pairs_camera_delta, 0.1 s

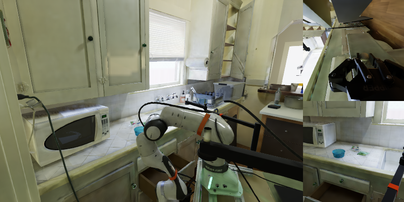R 216 591 1123, 42 -5 90, -13 98 12, 32. Camera 581, 0 -97 -24

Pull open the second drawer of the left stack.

position x=+0 y=-3 z=+1 rotation rx=+0.3 ry=+0.0 rz=-0.5 grip=-27
